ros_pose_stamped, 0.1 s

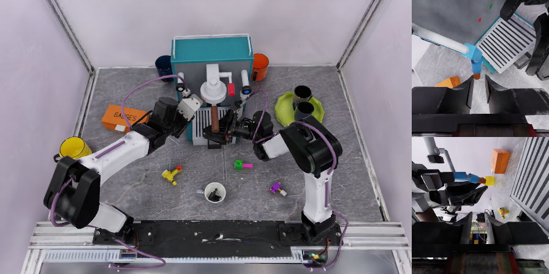R 316 30 140, 24 97 0, -1 0 -100, 32. L 364 126 132, 72 -33 -61, -61 -73 -32, 26. Camera -162 11 952, 49 3 -87, 1 -100 -2
right_pose: {position: {x: 0.3162, y: 0.0299, z: 0.1396}, orientation: {x: -0.701, y: 0.089, z: -0.084, w: 0.703}}
right_gripper: {position: 0.0322}
left_pose: {position: {x: 0.3637, y: 0.1262, z: 0.1323}, orientation: {x: 0.819, y: -0.367, z: 0.440, w: 0.005}}
left_gripper: {position: 0.0262}

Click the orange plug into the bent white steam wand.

right_pose: {position: {x: 0.3163, y: 0.0298, z: 0.1399}, orientation: {x: -0.700, y: 0.088, z: -0.085, w: 0.703}}
right_gripper: {position: 0.0324}
left_pose: {position: {x: 0.3447, y: 0.1351, z: 0.1513}, orientation: {x: 0.822, y: -0.354, z: 0.446, w: 0.003}}
left_gripper: {position: 0.0257}
